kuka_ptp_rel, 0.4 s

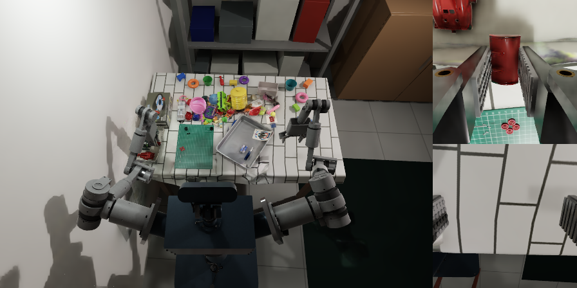R joints -61 80 119 -106 20 140 -3, 450 -417 127, -1 0 -100, 2 -100 0, 81. L joints 36 100 -93 -82 -11 127 -111, 479 334 80, 2 0 -100, 99 -12 2, 21. Camera -200 -37 1321, 47 2 -88, 0 -100 -2

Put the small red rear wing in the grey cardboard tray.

L: PTP_REL {A1 0.51, A2 -0.35, A3 -3.12, A4 -0.03, A5 2.33, A6 0.97, A7 2.95}
L: GRIP(16.7)
